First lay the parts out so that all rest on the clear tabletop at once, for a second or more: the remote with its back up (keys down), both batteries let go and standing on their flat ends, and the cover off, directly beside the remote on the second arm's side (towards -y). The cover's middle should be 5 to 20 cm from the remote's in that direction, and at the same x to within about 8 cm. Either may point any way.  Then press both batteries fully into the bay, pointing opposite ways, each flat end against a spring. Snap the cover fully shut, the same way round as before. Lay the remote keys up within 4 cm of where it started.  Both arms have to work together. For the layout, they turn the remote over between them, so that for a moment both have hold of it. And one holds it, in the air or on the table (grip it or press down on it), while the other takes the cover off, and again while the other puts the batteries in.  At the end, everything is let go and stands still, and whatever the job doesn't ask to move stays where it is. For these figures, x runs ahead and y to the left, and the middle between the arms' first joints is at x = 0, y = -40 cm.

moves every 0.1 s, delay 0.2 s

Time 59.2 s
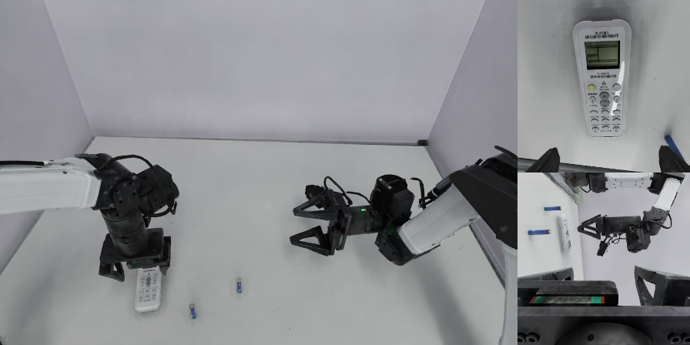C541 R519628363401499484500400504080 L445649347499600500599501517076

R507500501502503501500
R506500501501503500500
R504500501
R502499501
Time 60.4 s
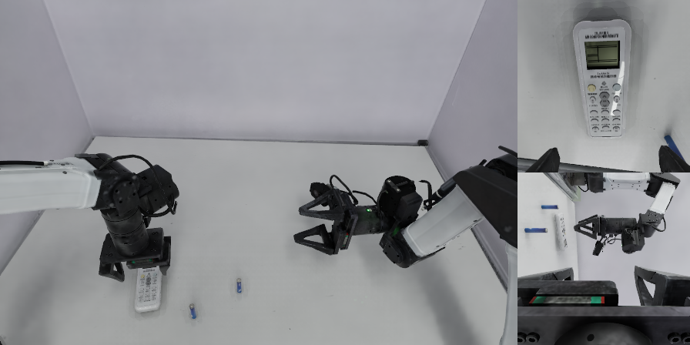C541 R521626362401498485502400501080 L445649347499600500599501517076

hold
hold
hold
L500513500
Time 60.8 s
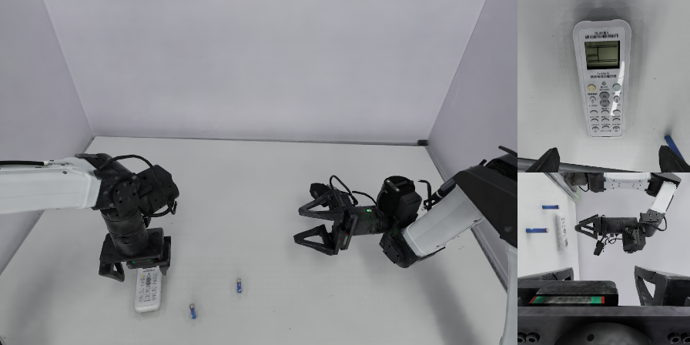C541 R521627362401498485502400501080 L445649347499600500599501517076

L500524499
L499525498
L500528499
L502527501
L502529501
L501525500
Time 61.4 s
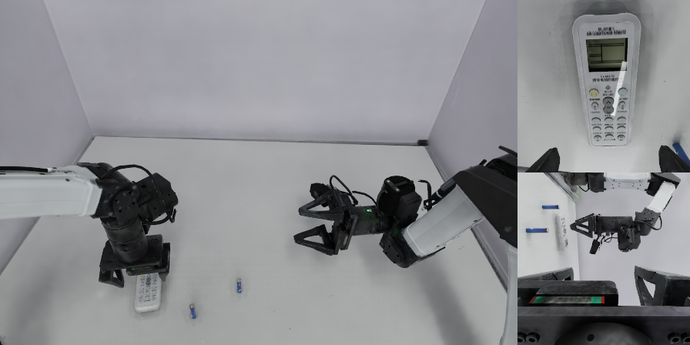C541 R521627362401498485502400501080 L445654346500600500599500517076

L502522500
L502519500
L501520499
L500520498
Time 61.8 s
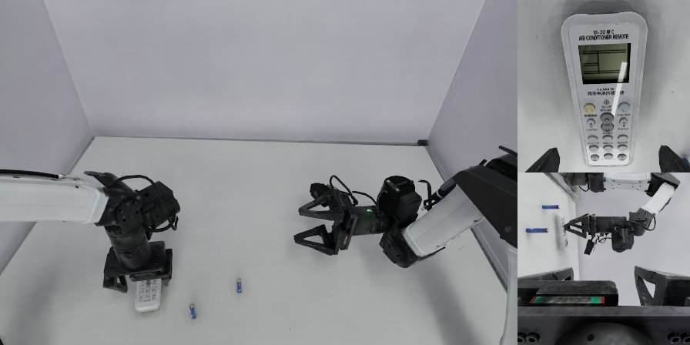C541 R521627362401498485502400501080 L445658346500600500599500517076

L500520498
L500520498
L500517498
L499514498
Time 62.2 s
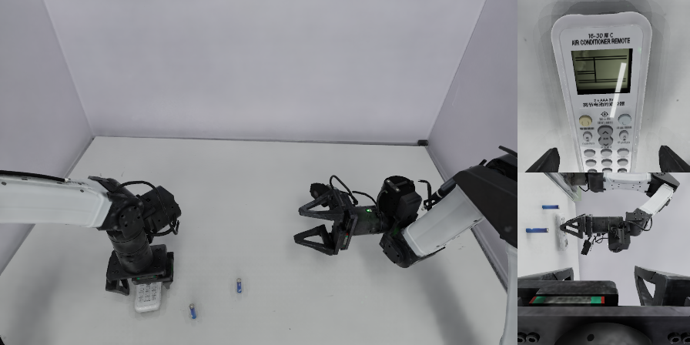C541 R521627362401498485502400501080 L445661346500600500599500517076

L499511497
L499510497499500502464
L498510496498500502464
L498510496498500502476
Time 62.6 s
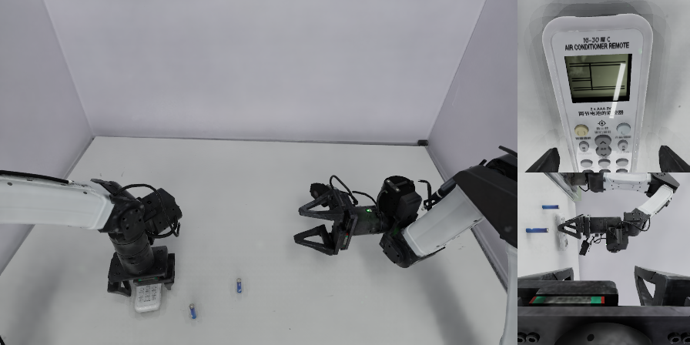C541 R521627362401498485502400501080 L446663347501600501599499517070

L498510496498500502490
L498510496498500502490
L498509496498500502490
L498509497
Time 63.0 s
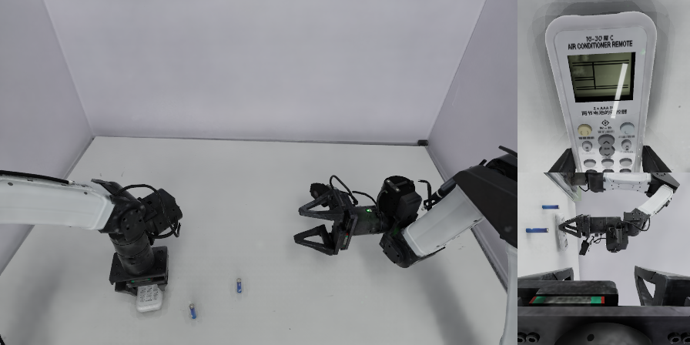C541 R521627362401498485502400501080 L446663347500600501599499517050

L498509497
L498509496
L498509496
L498509496
L498509496
L498509496
L498509497
L498509497
L498509496
L498509497
L498509497
L498509497
L498509496498500501517
L498509497498500501517
L498509497498500501515
L500502499
L502498502
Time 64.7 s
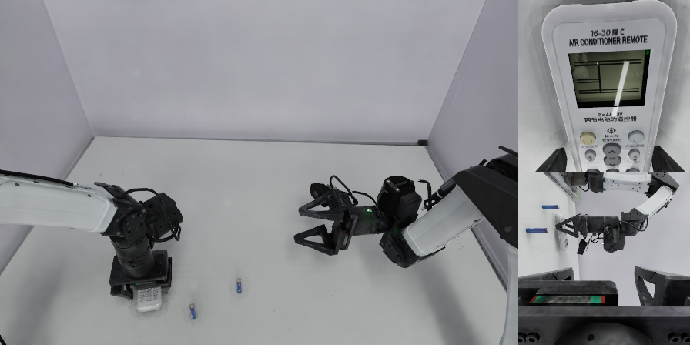C541 R521627362401498485502400501080 L445665346499600499599502517065

L501497501
L501497501
L502498501
L504498502501499500500
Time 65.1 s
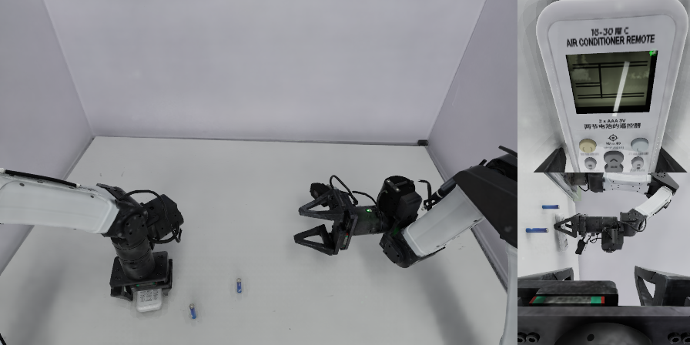C541 R521627362401498485502400501080 L445666346499600499599502517066

L504498503
L504498503
L503498503
L503498503
L503498503
L503498503
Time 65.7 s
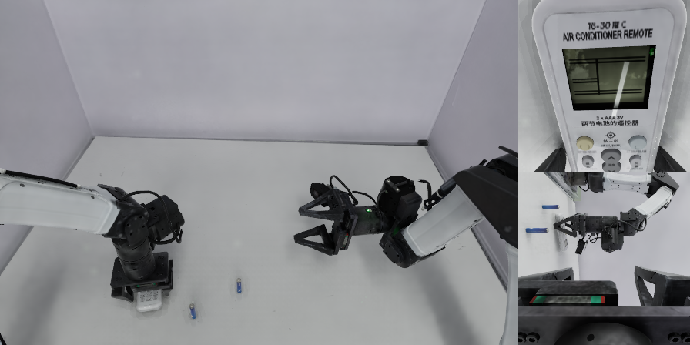C541 R521627362401498485502400501080 L445666345499600499598502518066

L502498503
L501499502
hold
hold
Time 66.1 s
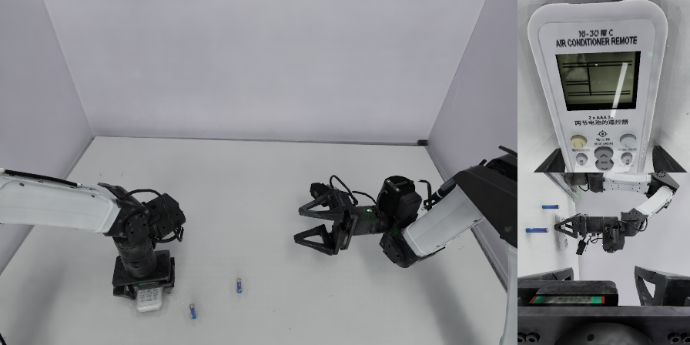C541 R521627362401498485502400501080 L446665346499600500598501518066

hold
hold
hold
L500500500500500500474
L500500501500500500474
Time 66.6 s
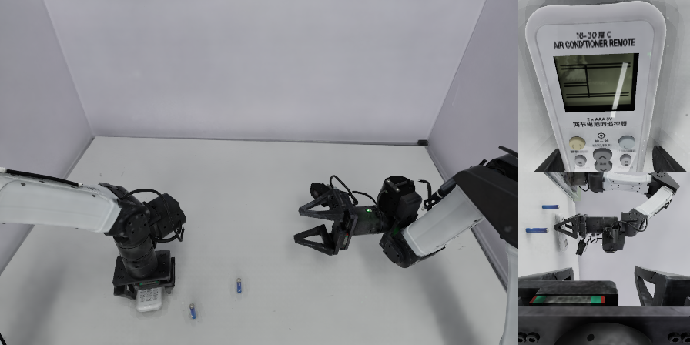C541 R521627362401498485502400501080 L446666346499600500598501518066

L500500501500500500483
L500500501500500500491
L500500500500500500491
L499500500500500500491
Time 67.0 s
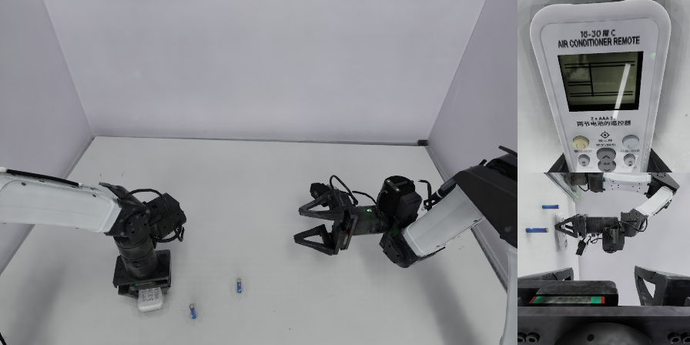C541 R521627362401498485502400501080 L446666346499600500598501518050

L500483500
L500466500
L502453500500500496490
L503445499500501491490
L504447495498503484490
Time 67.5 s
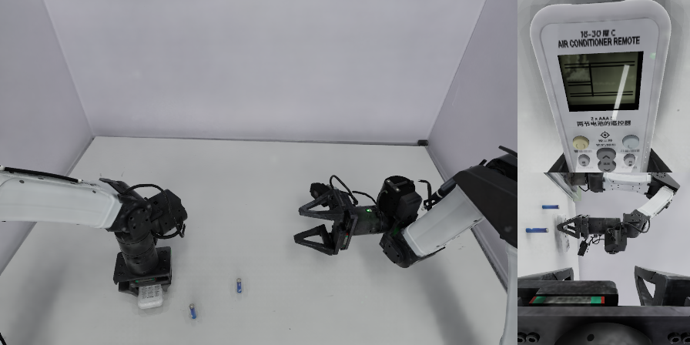C541 R521627362401498485502400501080 L447662347499600499598501518050

L506451493496506479490
L508456492495508476490
L513457491496510473490
L521458491497511471490
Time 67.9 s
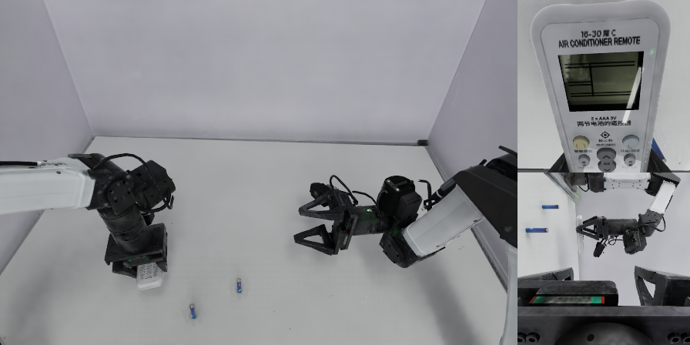C541 R521627362401498485502400501080 L449647348512599500598488518050

L526457492498512469490
L533459493498512468490
L538462493499512468490
L544467493499512467490
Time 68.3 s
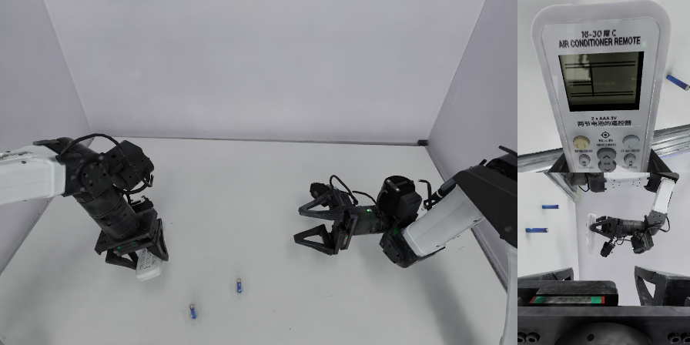C541 R521627362401498485502400501080 L453637347535594495593466514050

L549470494501512465490
L552474496502511464490
L552480495501511464490
L552486493500511464490
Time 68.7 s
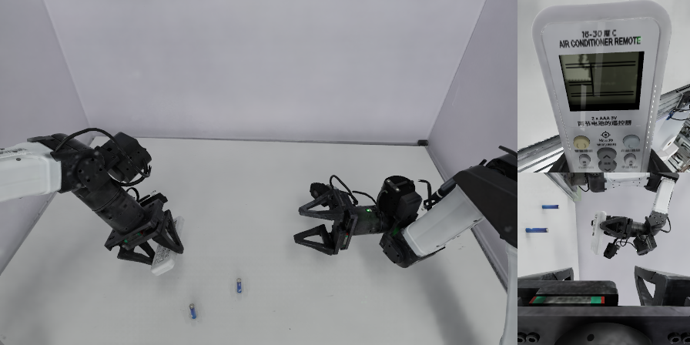C541 R521627362401498485502400501080 L463631346556582489583444509050

L552486493499510464490
L553487495499510464490
L552485496499510463490
L552482497500510462490
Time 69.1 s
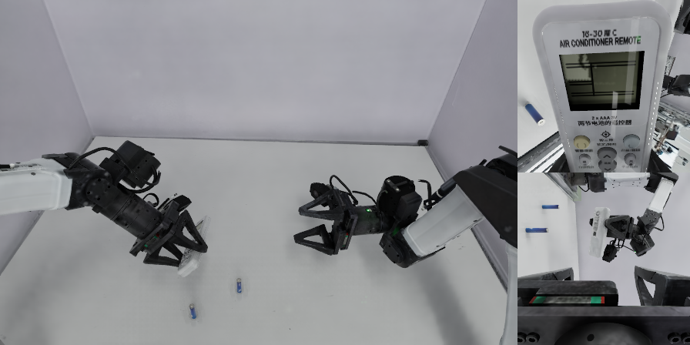C541 R521627362401498485502400501080 L476630344575564484565424505050

L551481496501510462490
L537478496503508470490
L533476496504508471490
L529474496504508472490
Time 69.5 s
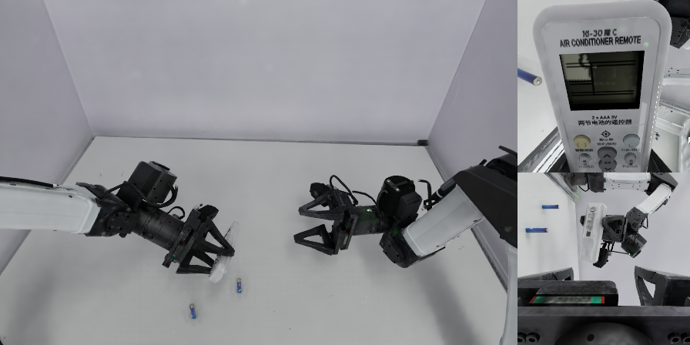C541 R521627362401498485502400501080 L489632344588542477544411507050

L528479495504508473490
L519484492503508479490
L514482492504507481490
L510479492506506481490
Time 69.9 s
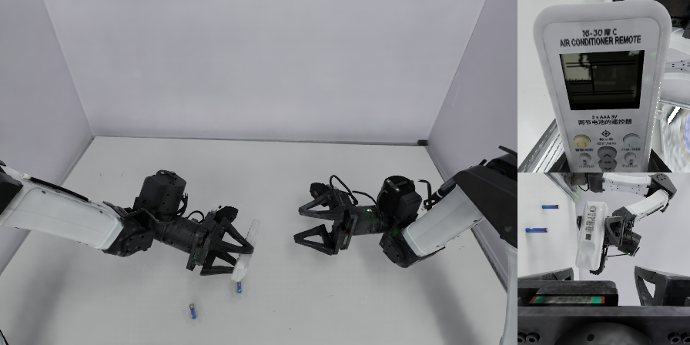C541 R521627362401498485502400501080 L499631344593525474527404507050

L510482492506506482490
L508488490505506485490
L507489490505506486490
L506487491505505486490
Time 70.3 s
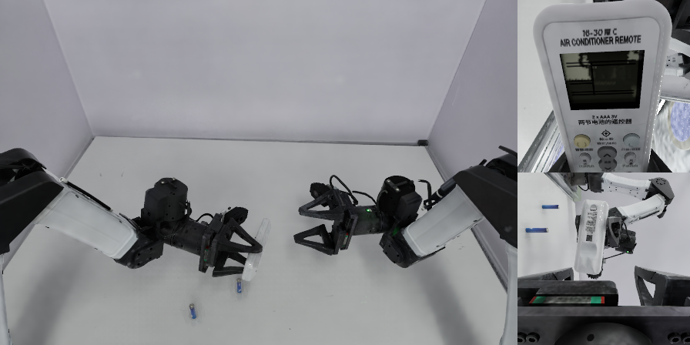C541 R521627362401498485502400501080 L503630345595514472516402507050

L507487492506505486490
L505486493506504488490
L502483494507504490490
L501480495507503491490
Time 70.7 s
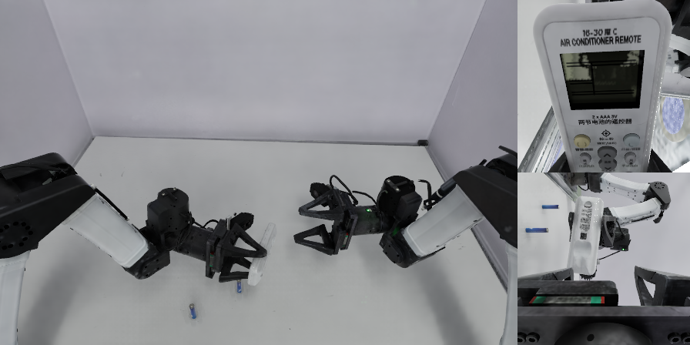C541 R521627362401498485502400501080 L505632344595507470510401508050

L500480495507503492490
L500483495507503493490
L500484495507503493490
L500485496506502494490
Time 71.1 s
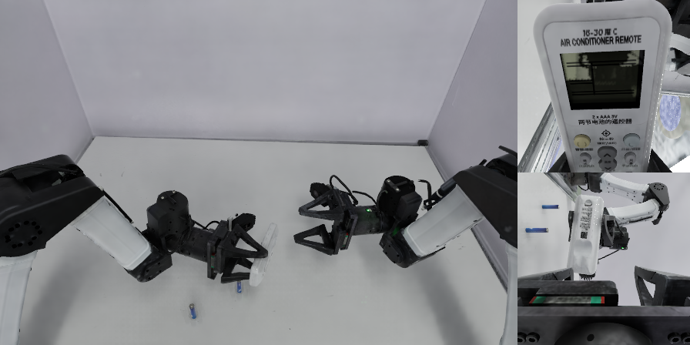C541 R521627362401498485502400501080 L505631343595505470507401508050

L500488497505502495490
L500491498503501496490
L500494500502500498490
L500496500
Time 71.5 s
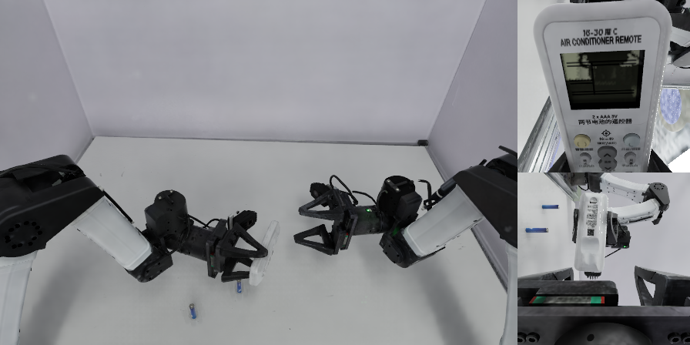C541 R521627362401498485502400501080 L506629342595502468503400504050

hold
hold
R489502499
R481504499
R476506499
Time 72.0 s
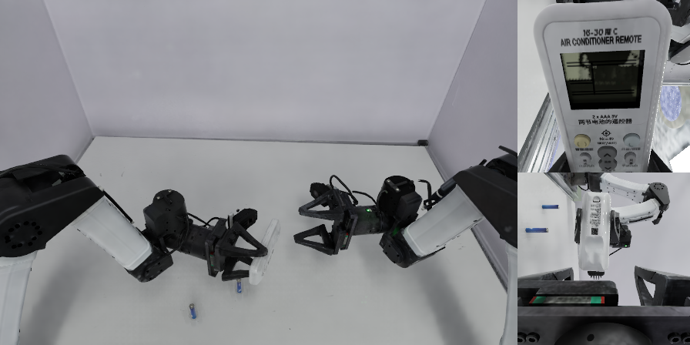C541 R521627362401498485502400501080 L506628342594501467501400502050

R478509499
R481510498498502499500 L500503501
R484508500498503499500 L500503500
R484506500499502499500 L500503500
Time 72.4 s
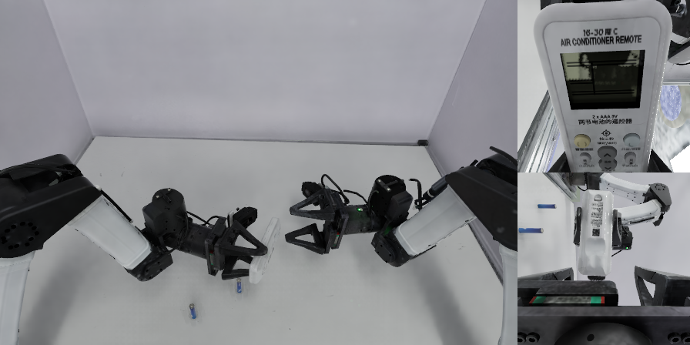C541 R516626362401498484502400500080 L505627342594501467501400502050

R484506500 L500502501
R485507500
R486509500498502498500
R486510499498502498500
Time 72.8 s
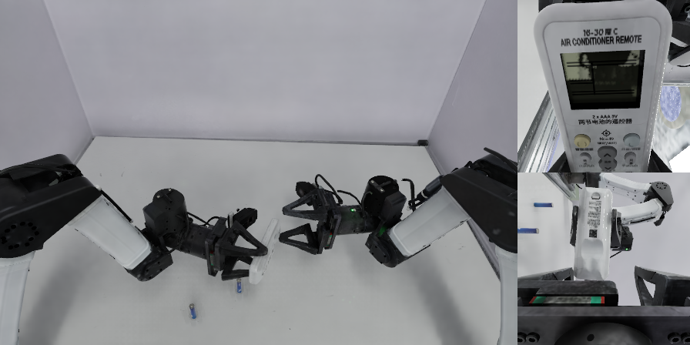C541 R513626362401497485503400499080 L506627342594501467502400502050

R487509499498502498500
R488508498
R488507497
R489507496
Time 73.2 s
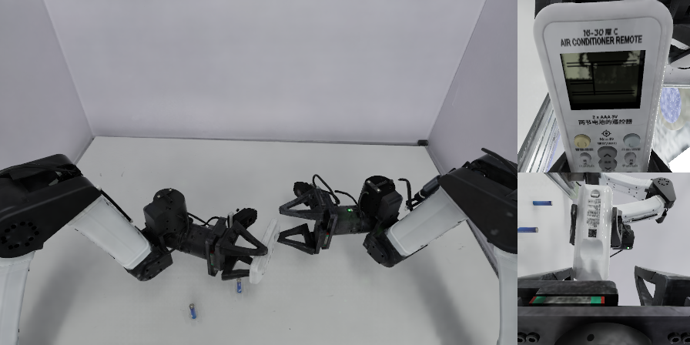C541 R512626363401498486502400501080 L506628342595501468503400503050

R489507496
R489507496
R491507496
R496504498500499499460
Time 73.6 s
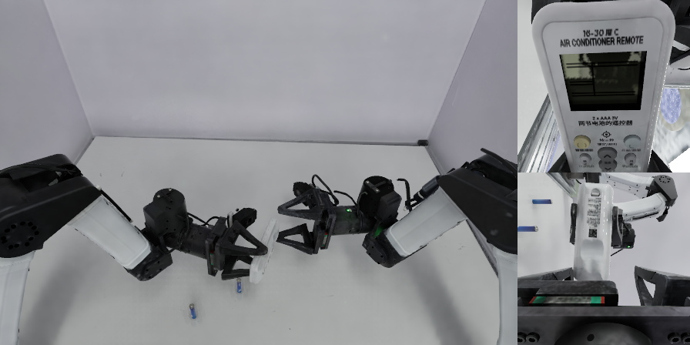C541 R511627363401498487502400501080 L505628342595501468503400503050

R503503504500501499460
R505501506500502500474
R505498504502501501491 L499504500498500502490
R504498503502501501491 L499504500
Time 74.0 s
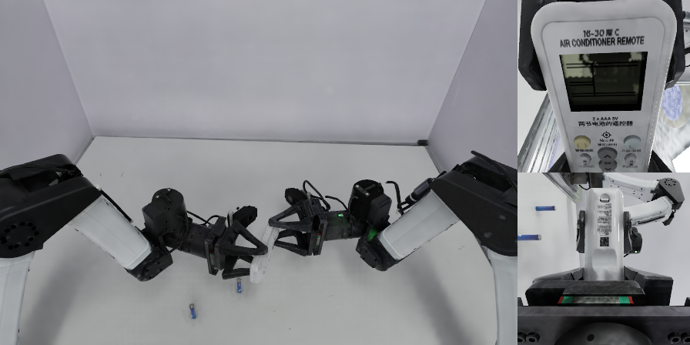C541 R507629360401499485500400502050 L506627342595500468500400500050

R504498503502501501491 L500504500
R503498503 L500504500
R503498502 L499504500
R503498502 L499503500
R503498502 L499503500
R503498502 L499503500497500502490
R503498502 L499503500497500502490
R502498502 L499503499497501502490
R502498501 L499503499
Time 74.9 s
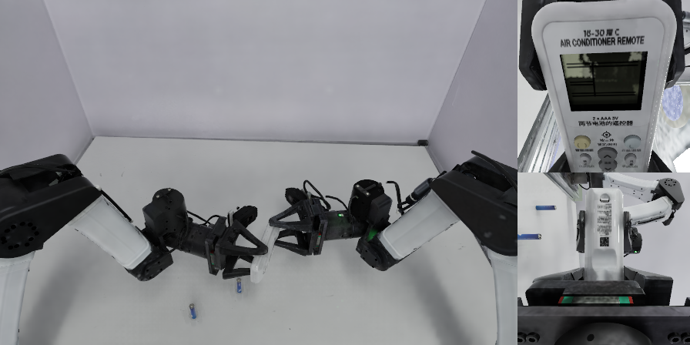C541 R508629360401499485500400502050 L506627342595500468500400500050

R502498501 L499503498
R501498501 L499503498
L499503497
L499503497
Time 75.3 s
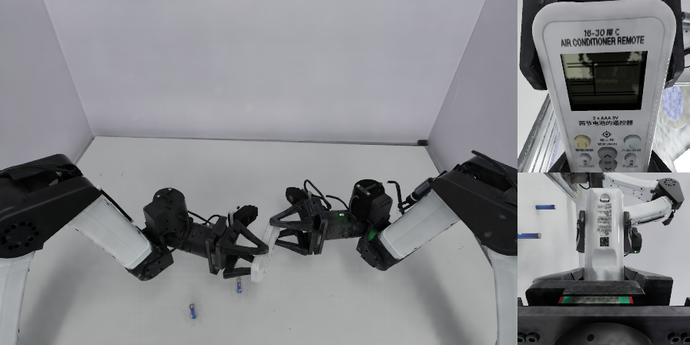C541 R508629361401499485501400502050 L506627342595500468500400500050

L499503497
L499503497
L499503497
L499503498
L499503498
L499503498498501501523
L499503497498501501523
L499502498500500500519
R494504492495497498490 L501496504506497496500
R493504490494496498490 L502496505507497495500
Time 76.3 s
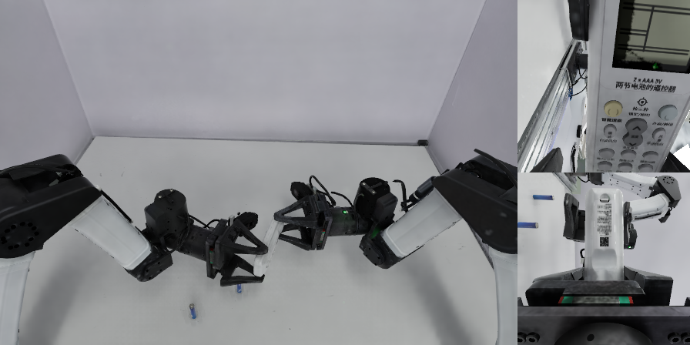C541 R510627363401498488503400496050 L505628341594502465505400508071

R494504492494497498490 L502496505507497495500
R495504492494497498490 L502496505507497496500
R495504493495497498490 L502496505506497496500
R497504495496498498490 L502497505505497497500
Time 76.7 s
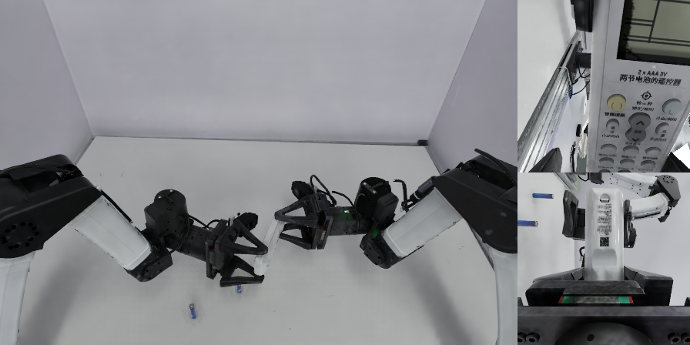C541 R510627363401497488503400497050 L505628340594502465505400507072

R499504497497499498490 L502497504503498498500
R500503500 L502498503502498498500
L487498508
L473499513
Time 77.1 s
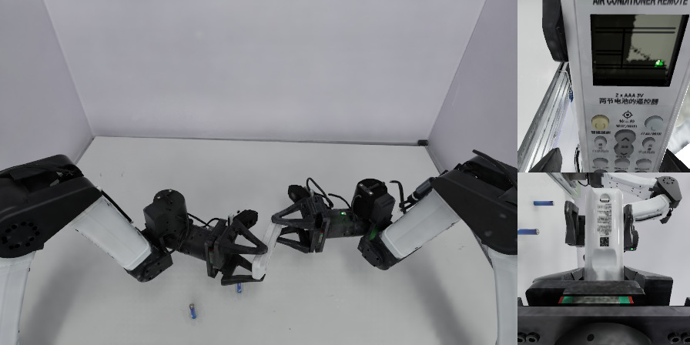C541 R509628362401498487501400501050 L505628341594501466502400502072

L467499514
R502502499498500494490 L466496512506504501500
R503507497495501487490 L471493504513510502500
R504510496493502480490 L475491497517514502500
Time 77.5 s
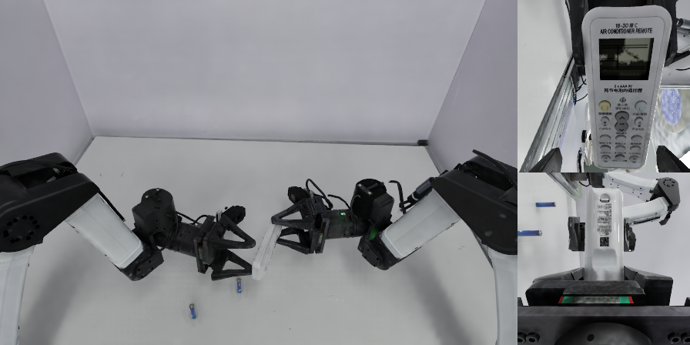C541 R509629362401500487500400503050 L499629346596501471502400502072

R505511496492502477490 L477488496518515502500
R504518496491502475490 L481490496516514502500
R503523497489502473490 L483495494512513502500
R504525496488502472490 L483499491508512503500
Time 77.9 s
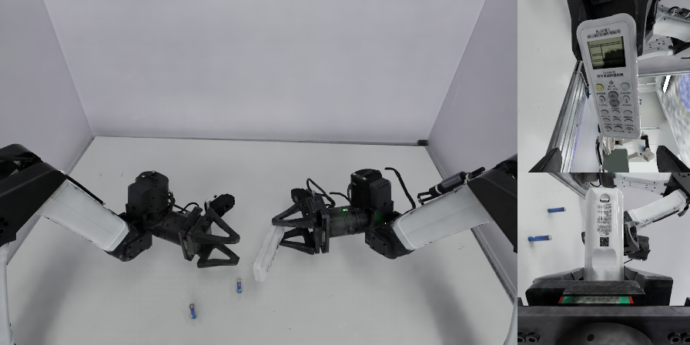C541 R510629361402514488485402510050 L493628348593509465503401484072

R506523494488502472490 L482498490505511503500
R507519493489501473490 L481494489505510502500
R508517492490501474490 L481491488505510501500
R508515492490501474490 L479491488506510501500
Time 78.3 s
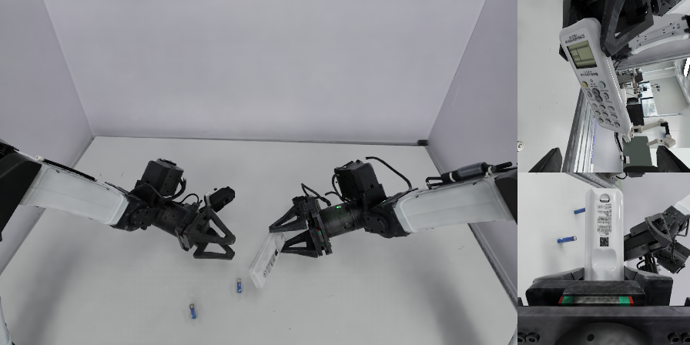C541 R511636360408537488461411522050 L490629350590518460505405470072

R508515492489501474490 L478493488506510501500
R508515492489501474490 L475499487509511503482
R508518492488501473490 L472503484512512504482
R510524491486501473490 L479505477515514505488
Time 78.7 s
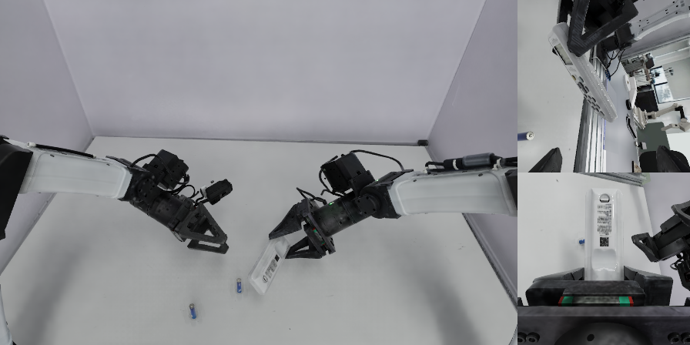C541 R512638359419557486442425531050 L487628350586524455502410457069

R511527490485501472490 L487505473517515505500
R512525489486501473490 L499504473518515504500
R511522489486501474490 L508501476520515504500
R511519489487502475490 L514497480521515503500
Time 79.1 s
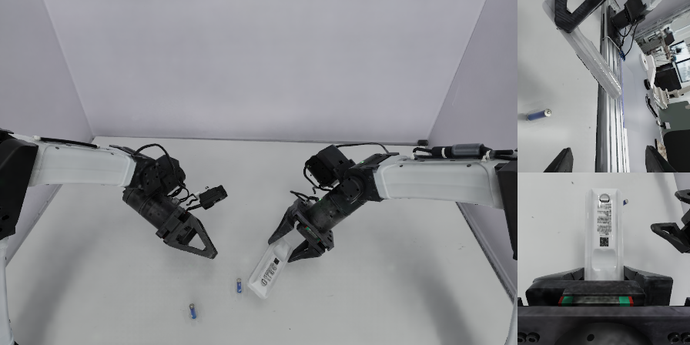C541 R513641358434572481427443538050 L482633346579536451500419441055

R511518490486502475490 L517493485522514502500
R512518489486503475490 L519488491524513501500
R512518489486503475490 L520487493525512500500
R513517488486503476490 L520487494525512501500
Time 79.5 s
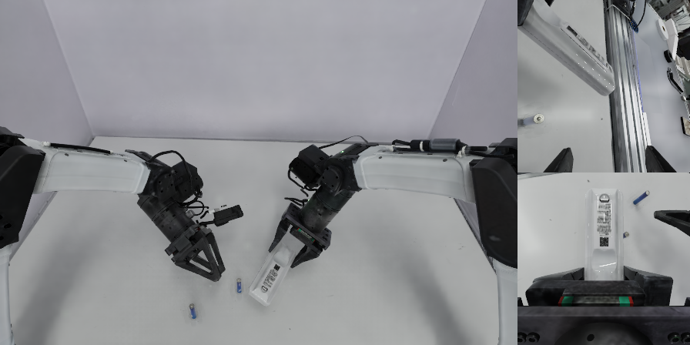C541 R514645357450583475418463543050 L486638339568551447494432427055

R513516487486503476490 L520487494525512501500
R513515488486504477490 L521487495525512501500
R513514487486504477490 L521488495525512500500
R512511488489503482490 L520489495524512501500
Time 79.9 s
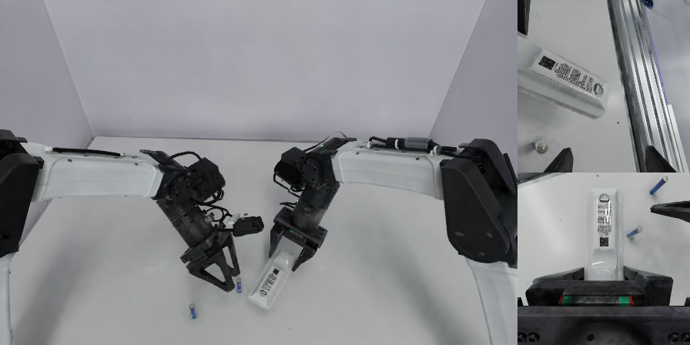C541 R515649357465588469413482547050 L492640337559565453484452414055

R511507488491502487490 L520489495524512501500
R511516489493501491490 L521489496525512501500
R508525491494501493490 L521492496524512501500
R506533493495501495490 L520494496524512502500
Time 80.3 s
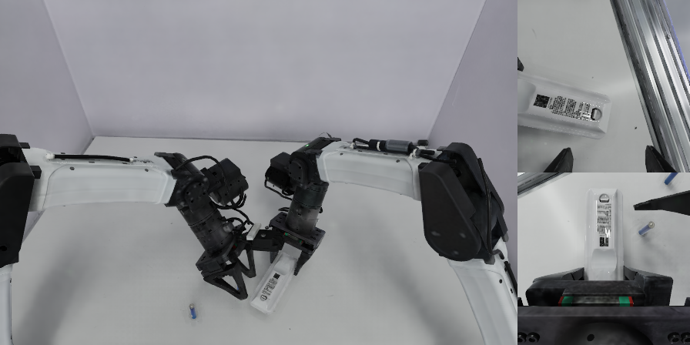C541 R516651356476590464413496549050 L499641335552577463472474408055

R506540492495501495490 L520496497524511502500
R506538492495501495490 L521498498524511503500
R504533494495501496490 L521501497524511504500
R503523495496501496490 L514500499517508503500
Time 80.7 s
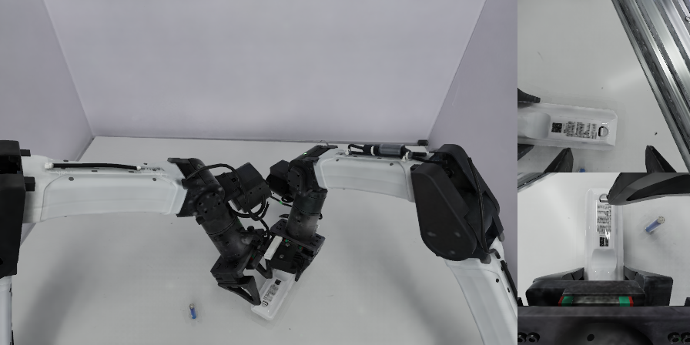C541 R517657355477590463413498549050 L505641333546585476460497409055

R504517494496501496490 L507497502510504502500
R506513492495501496490 L501502504504500501500
R507512491495501496490 L500508504
R507512490495501495490 L500513502
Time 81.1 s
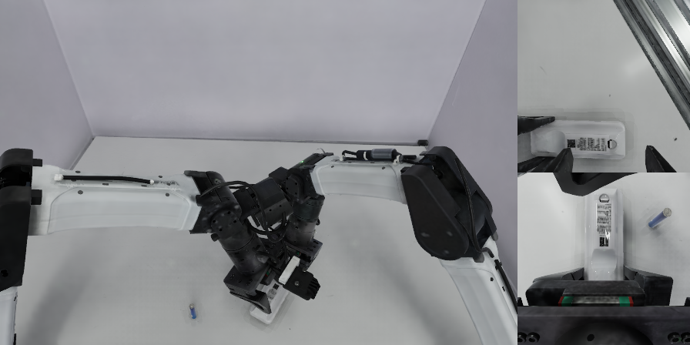C541 R516661356477590464413498549050 L510643331542590487450511414055

R507512490495501495490 L498518499
R506510491495501496490 L497519498497499501500
R505507493496500497490 L498512498497499501500
R504504494497500498490 L498509498497499501500
